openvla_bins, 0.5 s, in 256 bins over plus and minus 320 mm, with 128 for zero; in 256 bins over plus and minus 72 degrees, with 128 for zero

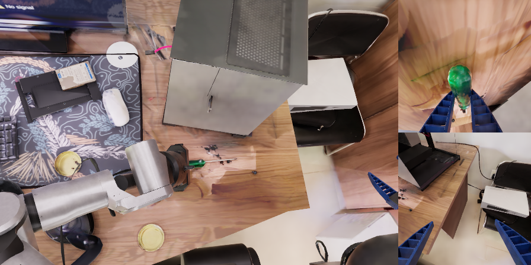R 484 94 759, -46 -54 70, 88 -37 29, 102. L -37 96 860, 22 4 98, -11 -99 7, 23. Camera 866, 16 -29 -94

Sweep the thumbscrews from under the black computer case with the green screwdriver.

128 128 128 128 128 128 255 130 125 119 128 128 128 0
